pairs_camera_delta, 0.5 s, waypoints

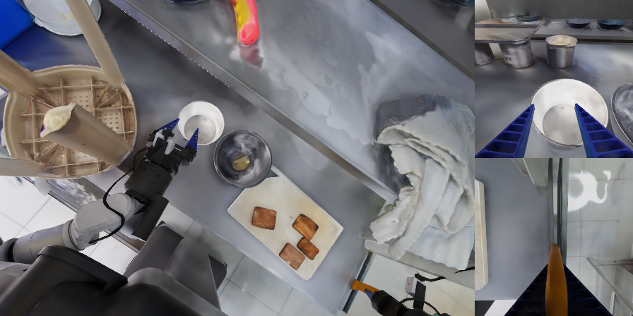R 407 414 708, -6 0 100, 81 58 5, 19. L -141 -90 649, 37 -80 47, 88 46 8, 58. Camera 760, 18 -17 -97

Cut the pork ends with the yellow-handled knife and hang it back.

R: position x=-1 y=+5 z=-50 rotation rx=+2.9 ry=+1.9 rz=+0.0 grip=-19 | L: position x=+0 y=+0 z=+0 grip=+1
